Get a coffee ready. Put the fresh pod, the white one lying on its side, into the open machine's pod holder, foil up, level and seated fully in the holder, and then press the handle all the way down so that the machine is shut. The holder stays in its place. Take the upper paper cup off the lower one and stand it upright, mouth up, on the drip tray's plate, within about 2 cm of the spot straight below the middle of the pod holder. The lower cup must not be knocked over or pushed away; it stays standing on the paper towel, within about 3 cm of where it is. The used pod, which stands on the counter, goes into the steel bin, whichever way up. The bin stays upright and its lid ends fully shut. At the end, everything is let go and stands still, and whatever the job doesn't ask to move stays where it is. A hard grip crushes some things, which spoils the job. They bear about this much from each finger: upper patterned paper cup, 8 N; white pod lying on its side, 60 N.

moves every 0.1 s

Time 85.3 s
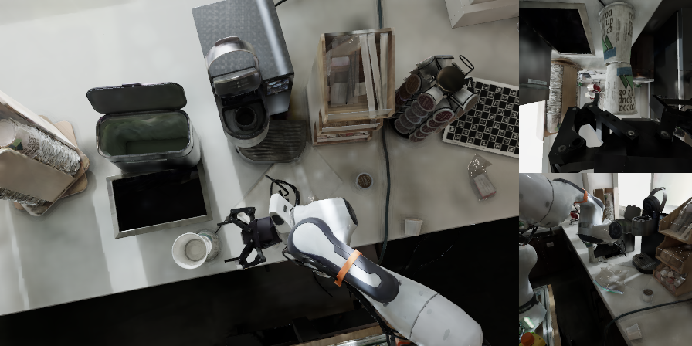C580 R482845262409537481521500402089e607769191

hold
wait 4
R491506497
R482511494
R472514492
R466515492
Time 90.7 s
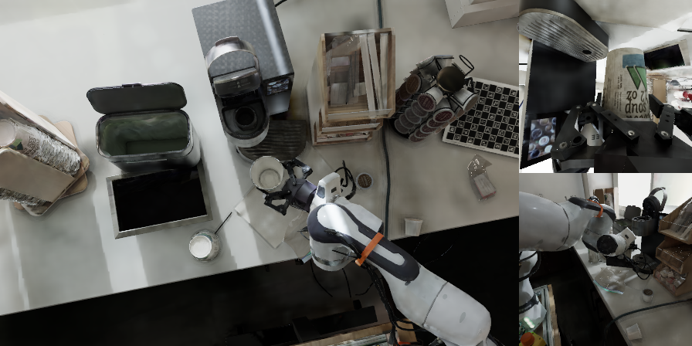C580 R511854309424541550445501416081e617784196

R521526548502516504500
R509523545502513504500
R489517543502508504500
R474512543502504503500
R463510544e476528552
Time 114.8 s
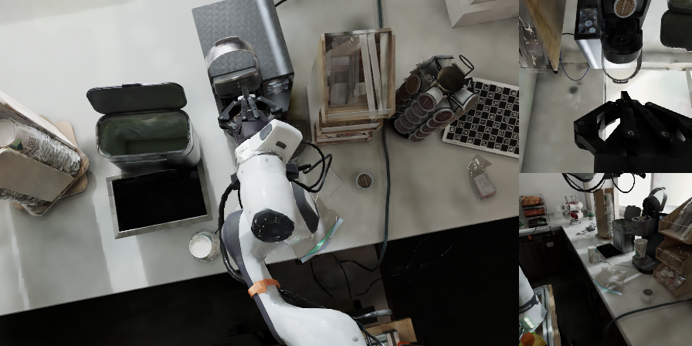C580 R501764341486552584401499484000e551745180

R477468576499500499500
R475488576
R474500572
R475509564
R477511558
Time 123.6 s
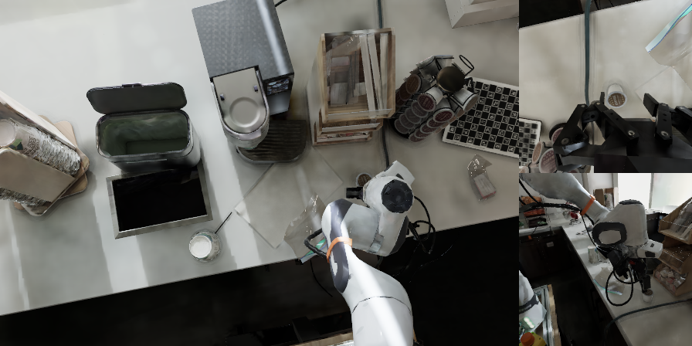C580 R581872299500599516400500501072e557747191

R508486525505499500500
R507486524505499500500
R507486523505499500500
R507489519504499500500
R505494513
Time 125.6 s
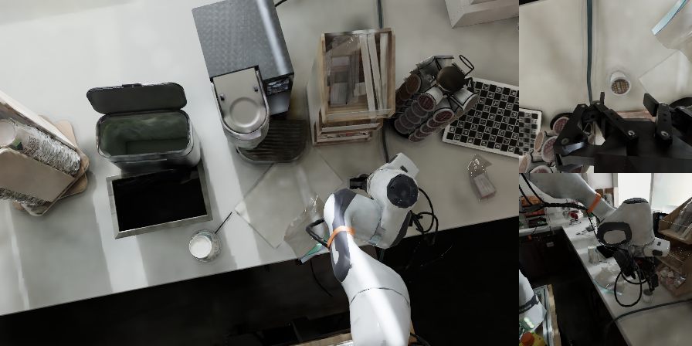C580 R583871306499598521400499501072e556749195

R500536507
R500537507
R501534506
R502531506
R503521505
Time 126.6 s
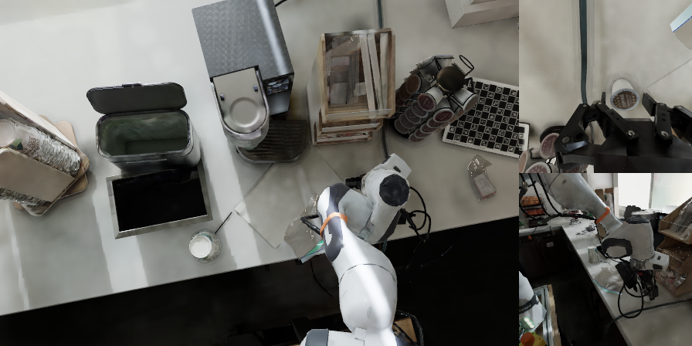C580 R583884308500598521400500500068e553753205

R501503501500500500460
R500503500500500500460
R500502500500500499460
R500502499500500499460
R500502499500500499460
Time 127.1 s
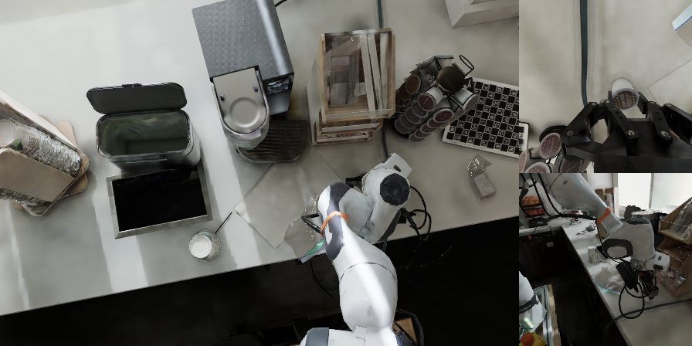C580 R583884308500598521400500500047e554753206

R500502499500500499460
R500502499
R500502498
R500502498
R500502498
R500502498
R500502498
R500502497
R500502497
R500502497
R500501497
R500501497
R500502497
R500502497
R500502497
R500501497
R500501497
R500502497
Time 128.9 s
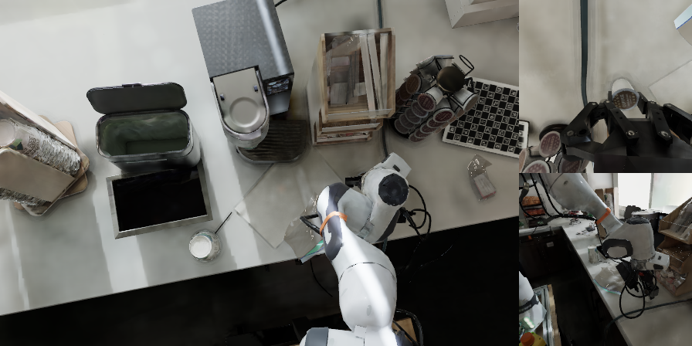C580 R583884309500598522400501499047e553753206

R500492496
R500482494
R496461490
R490440487499500502490
R474423479501500505490
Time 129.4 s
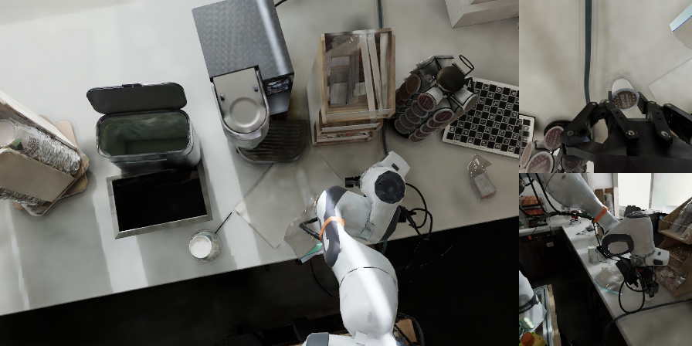C580 R583879308504598520400504499047e554751201

R460414471502500507490
R448413462502499508490
R441415456502499508490
R437416456502499508490
R436417457502499507490
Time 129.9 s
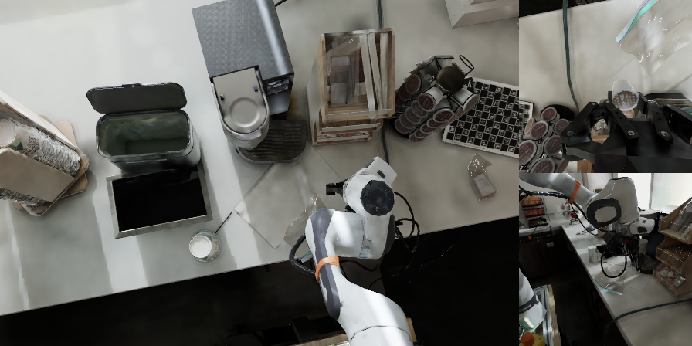C580 R564853299498598521400498498047e559744177

R433420462502499506490
R432424467502499505490
R428430476502499505490
R426436483502499504490
R424442492501499504490
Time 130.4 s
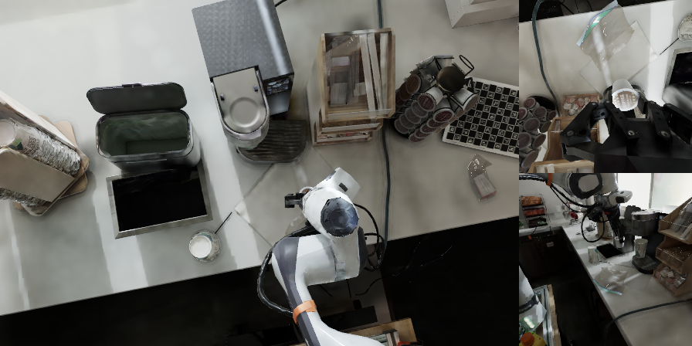C580 R535830291492597524400493496047e562744161

R421446499500499504490
R418451506500500504490
R416455512499500505490
R414461518498500504490
R413465523498500504490
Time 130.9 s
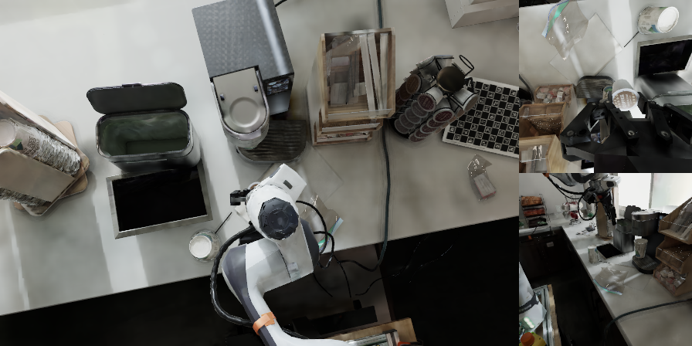C580 R504817293489596527401490494047e557744166

R412466526498499504490
R411466527498499504490
R413469530497500504490
R415471534497500504490
R423478539497500504490
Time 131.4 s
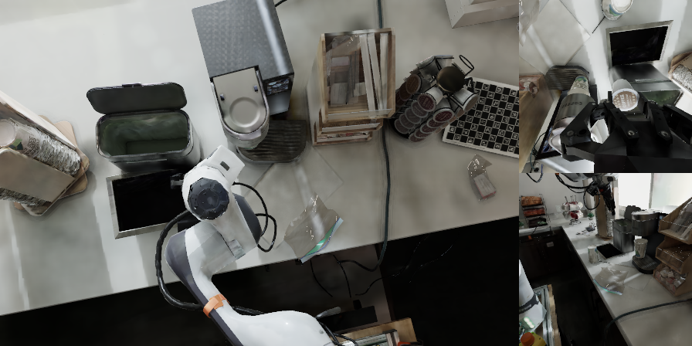C580 R471811302485595527401487493047e545746183

R430483543498500503490
R439490548498500503490
R444493552498500502490
R450498552
R453501551
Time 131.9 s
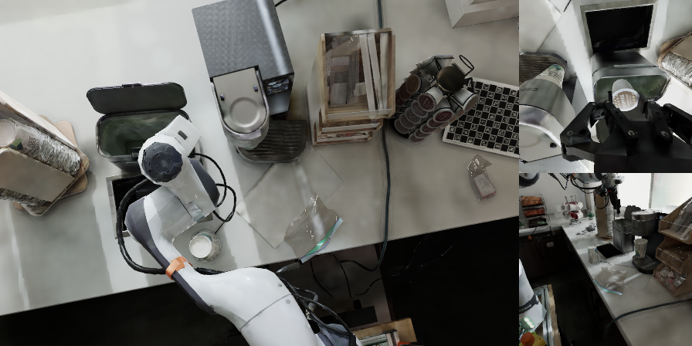C580 R450815318483595526401485493047e530755202

R463507541
R471511532
R484502520
R492490511
R497479506
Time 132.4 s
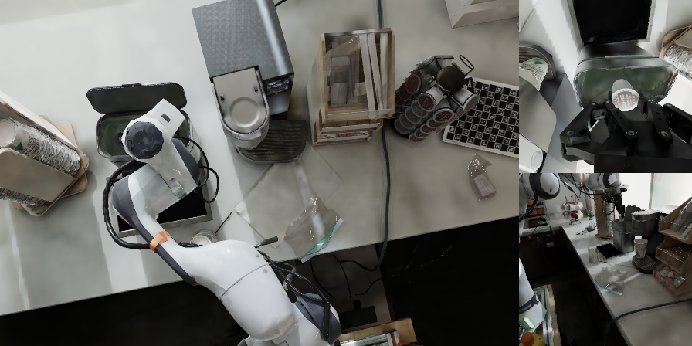C580 R441825328484596525401485493047e522766214

R500474502
R501475500
R502480499
R502488499
R502496499
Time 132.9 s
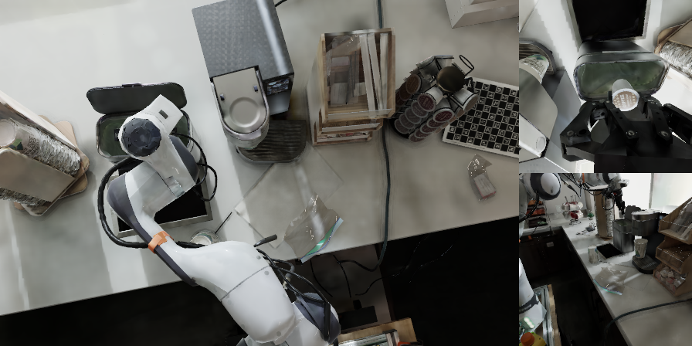C580 R441818328483595526402484493047e522766214

R502500499
R502502499
R501502499
R501502499
R500502499
R500502499
R501502499
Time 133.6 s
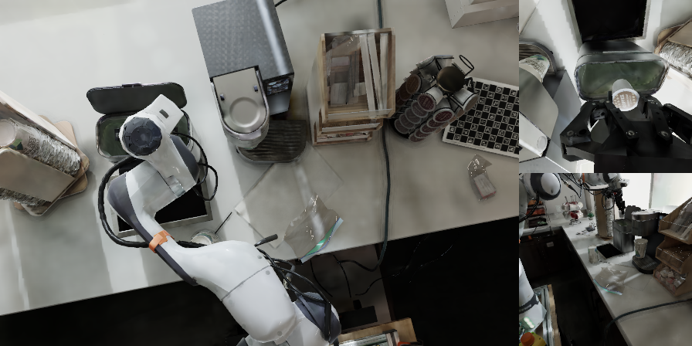C580 R441818328483595525402484493047e522766214

R501502499
hold
hold
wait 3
R498505503499499500490
R495511506497499498490
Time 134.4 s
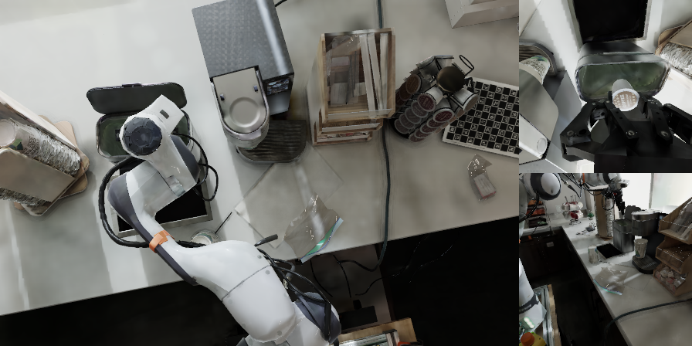C580 R441819328483595525401484493047e522767215

R491528509495498496490
R487543513492498495490
R484558517492497494490
R483568519493497494490
R484569518494497495490
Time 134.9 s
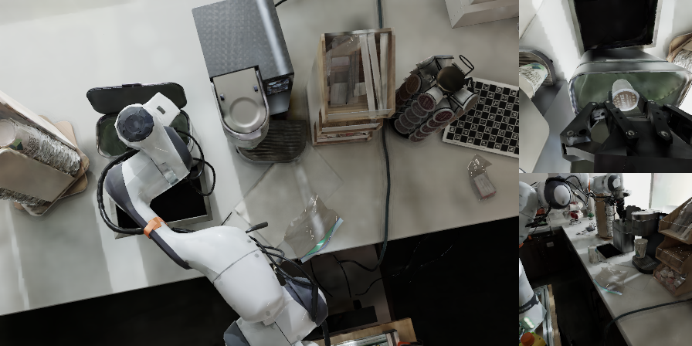C580 R440837330489598515401490494047e517777222

R486567515496497496490
R488560512497498497490e483547520
R489555510498498498490
R489546509
R490541509500498500490
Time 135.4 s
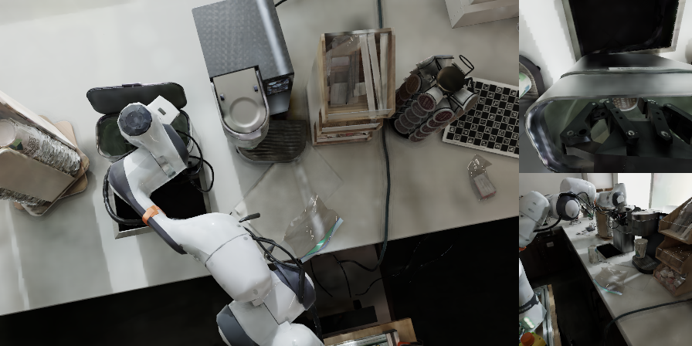C580 R438859332493599510400494494047e513789228

R491526508e492525508
R492513507
R492503506
R493499506
R493499505501498500514
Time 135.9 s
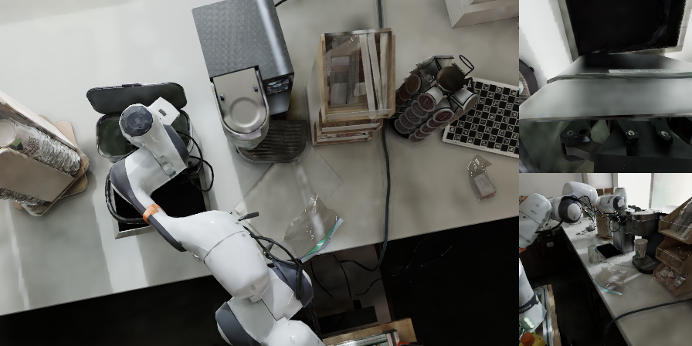C580 R437865333493599510400494493047e512792229

R494501504501498500513
R496502503500499500513
R498502501500499499506
hold
R502499499
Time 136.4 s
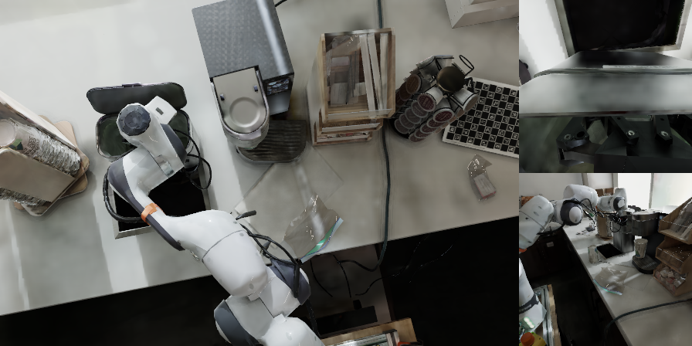C580 R435865334493599510401493492060e510795230

R502498499
R503498499
R502499499
R502500499
hold
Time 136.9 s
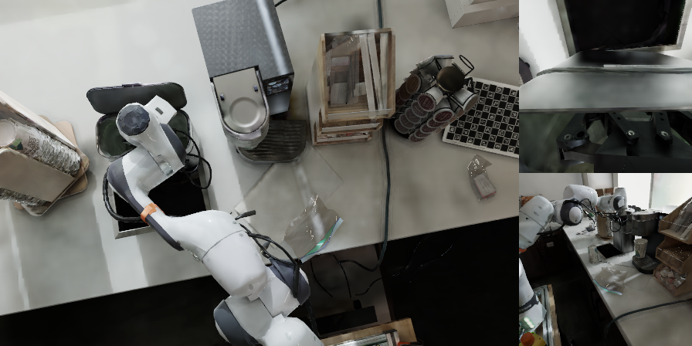C580 R436865334493599510401494492060e510796230

hold
hold
hold
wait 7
R500498499
R500498500
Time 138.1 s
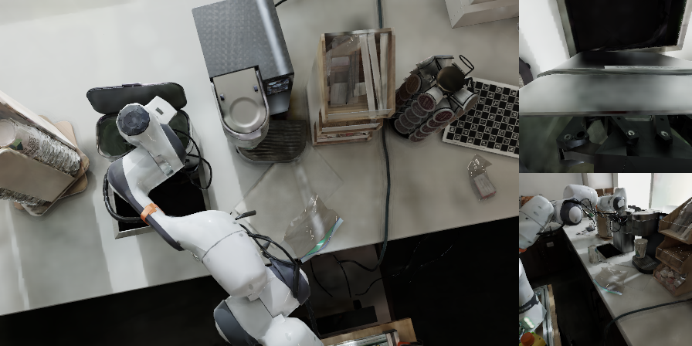C580 R436865334494599510401494492060e510795230

hold
hold
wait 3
R501493498
R503485495501500502500
R505464492503500503500e512463487
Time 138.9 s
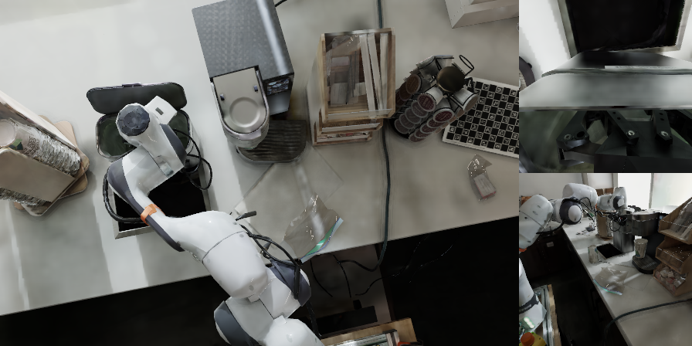C580 R436863334493599511401494492060e511792229

R507445490504500504500
R510432487507500505500
R512428484509500507500
R516427491516499506460
R521428498522498505460
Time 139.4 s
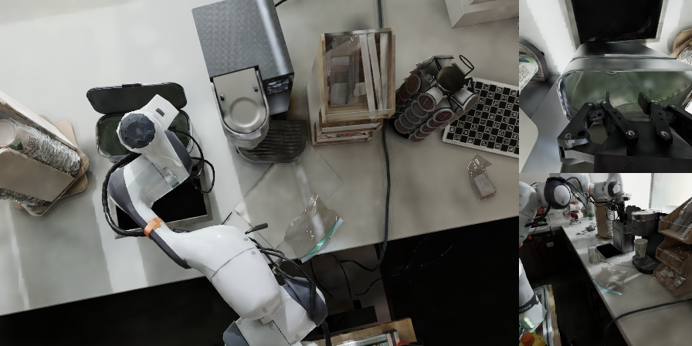C580 R438837333486596525401488489051e518774220

R525422511530496501460
R528416519535495499460
R522416527533495498463
R514419533530495499472
R504435542524496499482
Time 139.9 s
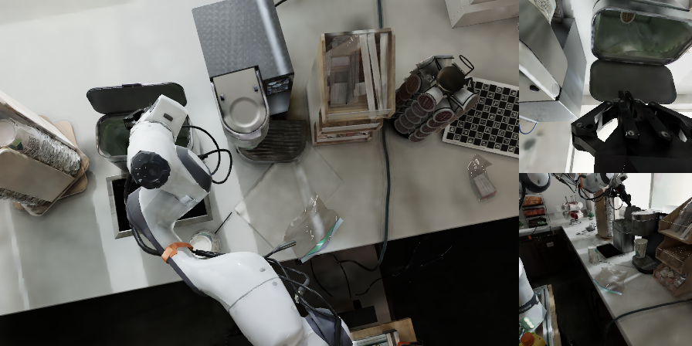C580 R448804343485578560402496480004e526760208

R496450552520497500491
R490474555514497500500
R485490558510498500500
R483508558506498500500
R482519557504498500500
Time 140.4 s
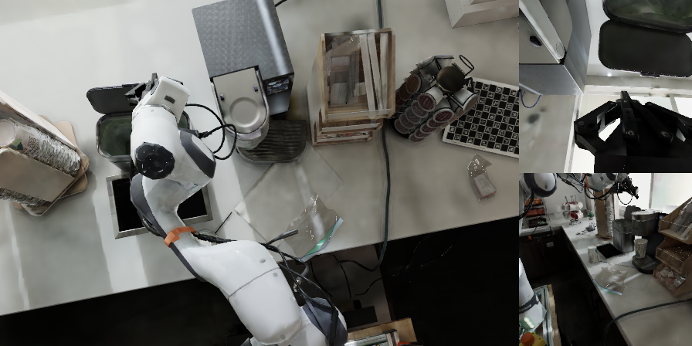C580 R449796357485570570402501478000e524765214

R483527545501498501500
R485531533498499501500
R486528521496499501500
R487523514495499501500
R488520510494498502500
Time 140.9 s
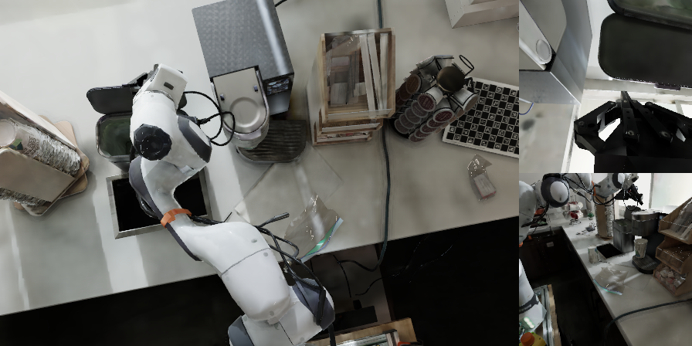C580 R448807365487572568402503478000e520775222

R489519509494498502500
R490524508494498502500
R491528507495499502500
R491524501496499502500
R491518495497499502500
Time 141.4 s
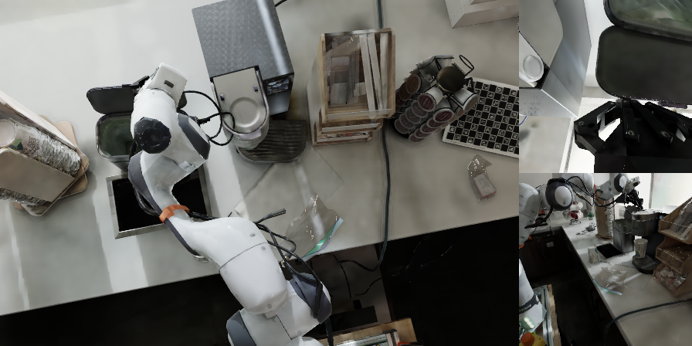C580 R447815366488576564403503478000e519778224

R492509488498499503500
R493505483498499503500
R494504476498499503500
R495503472498500502500
R496505468
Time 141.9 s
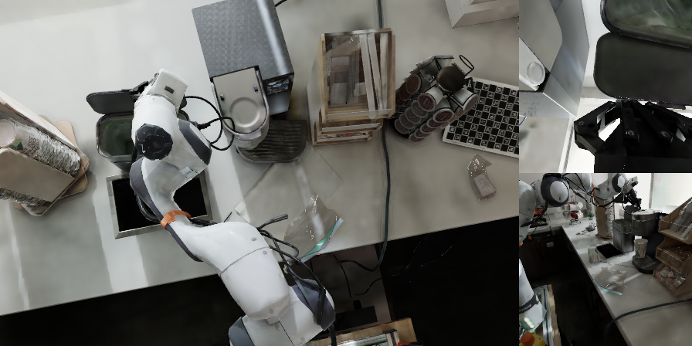C580 R447814362486576564403502477000e520774221

R497506467
R499509463
R501512460
R502515457
R503518453
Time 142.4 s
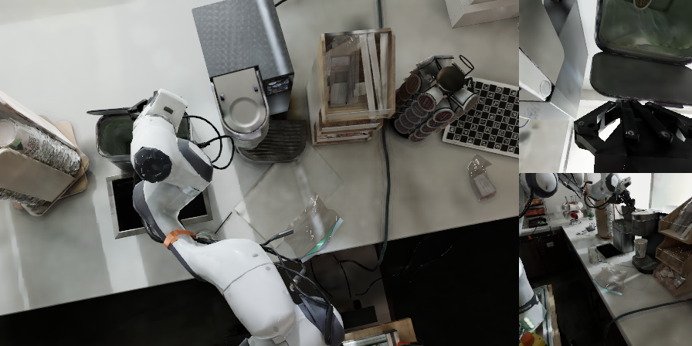C580 R447814350486576563403502476000e524764212

R505523452
R507527452
R510522448
R512514444
R513497440500500502540
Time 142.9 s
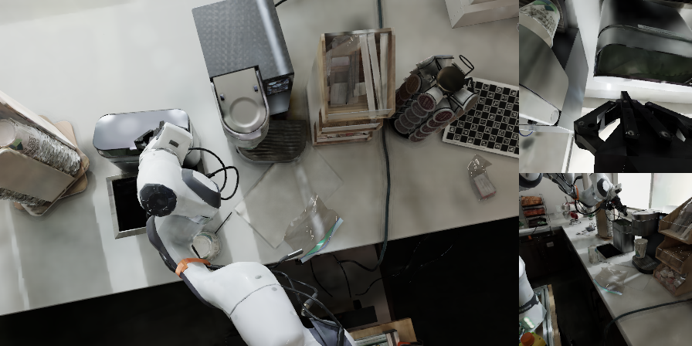C580 R450822332487577562403502477002e529755201

R513484436500500502540
R511474445501500503540
R509470456501500502540
R505478473501501502540
R502488486501501501540
